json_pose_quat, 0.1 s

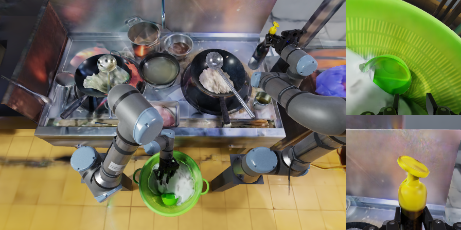R 620 -506 424, 93 17 -34, 18 -98 0, 33. L -57 49 -49, -74 7 -66, -24 90 37, 39. Camera -220 12 1202, 43 -1 -90, 0 -100 1
{"right": {"position": [0.620, -0.506, 0.424], "rotation": [0.052, -0.814, -0.073, -0.574], "gripper": 0.033}, "left": {"position": [-0.057, 0.049, -0.049], "rotation": [0.391, 0.188, -0.893, -0.123], "gripper": 0.039}}

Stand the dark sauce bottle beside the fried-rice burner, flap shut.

{"right": {"position": [0.640, -0.600, 0.396], "rotation": [0.007, -0.814, -0.010, -0.580], "gripper": 0.000}, "left": {"position": [-0.071, 0.049, -0.068], "rotation": [0.399, 0.174, -0.891, -0.126]}}
